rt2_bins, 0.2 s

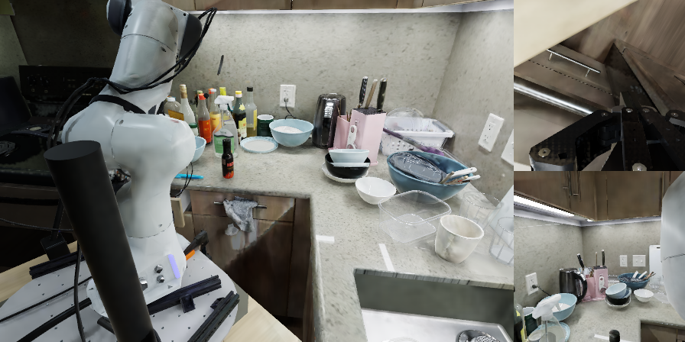R 67 403 -84, 0 7 -100, -88 48 3, 1. Camera -192 -524 544, 64 61 -47, 69 -72 0

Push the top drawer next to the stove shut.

0 142 138 126 146 113 120 254
